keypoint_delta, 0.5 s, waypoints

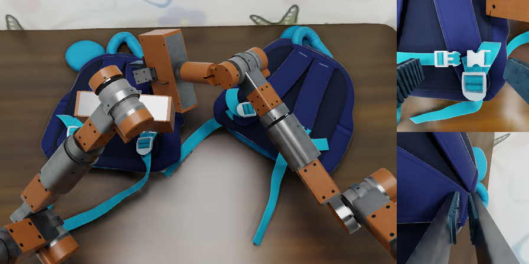R -132 889 508, -63 65 42, -21 -67 71, 10. L -121 842 347, 2 99 16, 100 -1 -7, 88. Camera 957, 0 93 37, 100 0 0

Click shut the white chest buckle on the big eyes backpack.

R499502500501501499501502499 L499496501503498501503500502
